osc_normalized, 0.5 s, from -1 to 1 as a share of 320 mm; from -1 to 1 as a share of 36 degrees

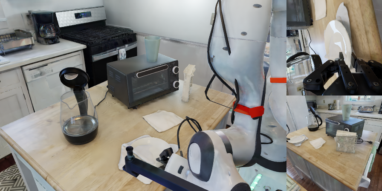R 300 200 38, 78 -38 -50, -45 22 -87, 23. Camera 35 673 611, 51 -71 -48, -81 -59 0

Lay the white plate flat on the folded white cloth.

[-0.004, 0.002, 0.001, 0.001, -0.005, 0.000, 0.44]
